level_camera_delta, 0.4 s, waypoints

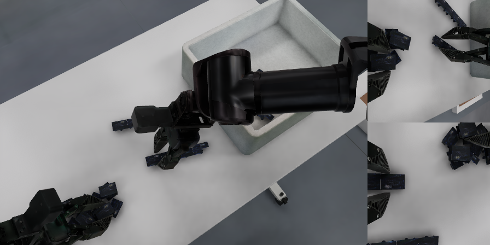R -62 818 321, -41 91 -11, -26 0 96, 34. L -181 797 180, 61 68 40, 55 0 -84, 32. Camera 834, 0 89 46, 100 0 0

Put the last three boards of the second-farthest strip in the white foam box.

R527501506500501499466 L502488499500500500510
